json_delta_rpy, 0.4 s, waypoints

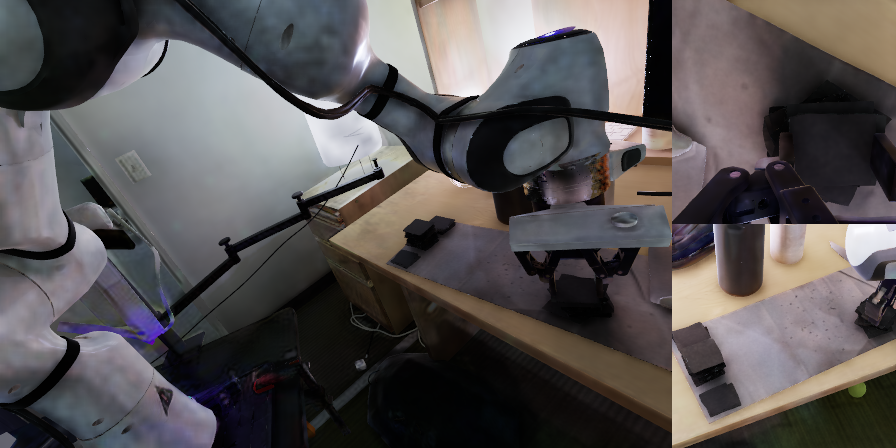R 660 -34 44, 0 0 -100, -78 63 0, 49. Camera 387 -373 457, -1 91 -42, 91 -17 -38

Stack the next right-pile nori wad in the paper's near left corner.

{"arm": {"position": {"x": -30.3, "y": 56.4, "z": 30.0}, "rotation": {"roll": 0.1, "pitch": 0.2, "yaw": -5.9}, "grip": 0.11}}
